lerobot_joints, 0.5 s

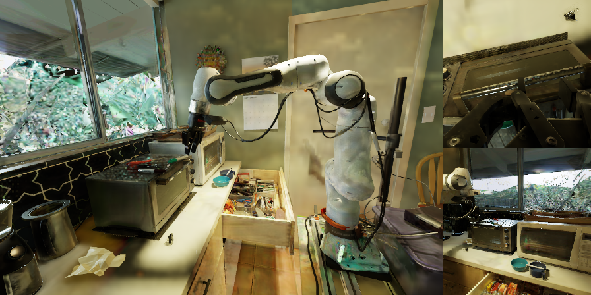R joints 4 -5 5 -104 2 117 12, 606 106 338, 27 8 -96, 6 99 10, 43. Camera 203 761 515, 36 -91 -22, -93 -36 -5
{"j1.pos": 4.4, "j2.pos": -4.7, "j3.pos": 4.7, "j4.pos": -103.6, "j5.pos": 2.2, "j6.pos": 116.6, "j7.pos": 12.4, "grip.pos": 49}

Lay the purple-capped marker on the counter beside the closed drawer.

{"j1.pos": 7.2, "j2.pos": 5.2, "j3.pos": 7.3, "j4.pos": -93.3, "j5.pos": -5.4, "j6.pos": 120.4, "j7.pos": 17.0, "grip.pos": 49}
